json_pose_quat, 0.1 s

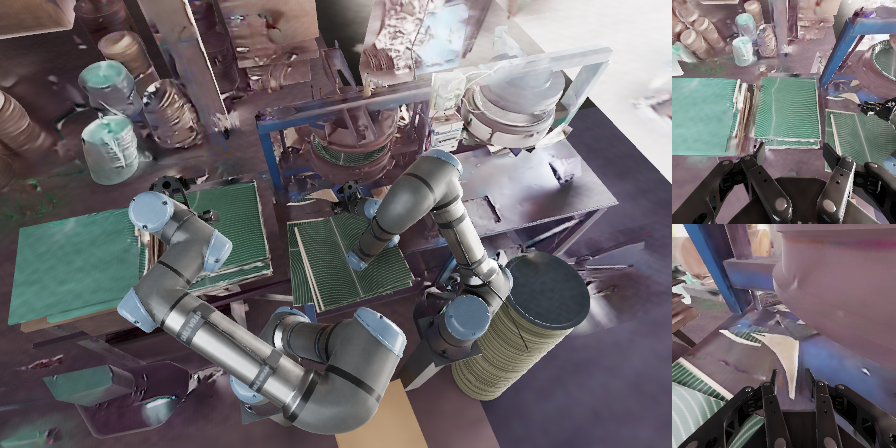R 638 -99 11, 70 26 -67, 35 -94 0, 46. L 375 373 425, 47 0 -88, 1 -100 1, 88. Camera -231 138 1261, 52 -13 -85, -26 -97 0
{"right": {"position": [0.638, -0.099, 0.011], "rotation": [0.074, -0.899, -0.163, -0.401], "gripper": 0.046}, "left": {"position": [0.375, 0.373, 0.425], "rotation": [0.003, 0.971, 0.007, 0.240], "gripper": 0.088}}

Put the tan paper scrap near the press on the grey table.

{"right": {"position": [0.643, -0.098, 0.007], "rotation": [0.075, -0.898, -0.165, -0.400], "gripper": 0.045}}
